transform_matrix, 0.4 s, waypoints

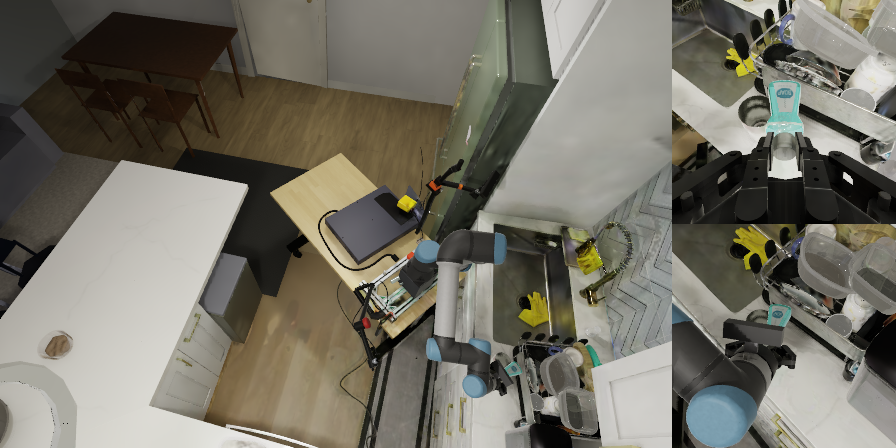R 574 -176 196, 20 67 -72, 96 -26 3, 21. Camera 380 -864 1732, -43 34 -84, 61 79 0
matrix: 0.167 0.965 0.203 0.574 0.699 -0.262 0.666 -0.176 0.696 0.031 -0.718 0.196; gripper: 0.021

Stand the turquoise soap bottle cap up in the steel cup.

matrix: 0.028 0.994 0.103 0.562 0.976 -0.049 0.214 -0.124 0.218 0.095 -0.971 0.224; gripper: 0.000
